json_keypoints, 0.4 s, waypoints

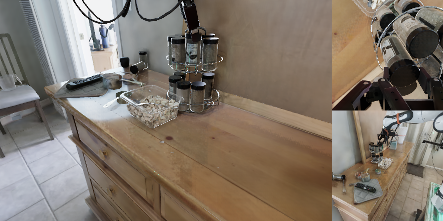R 728 -199 250, 36 -6 -93, 61 77 18, 46. Camera 283 -586 332, 58 66 -48, 75 -66 -2
{"arm": {"points": [685.7, -191.5, 361.5, 708.2, -224.3, 243.6, 748.7, -173.7, 255.7]}}

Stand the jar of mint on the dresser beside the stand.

{"arm": {"points": [684.1, -198.5, 399.1, 718.1, -215.8, 284.6, 733.8, -196.2, 289.1]}}
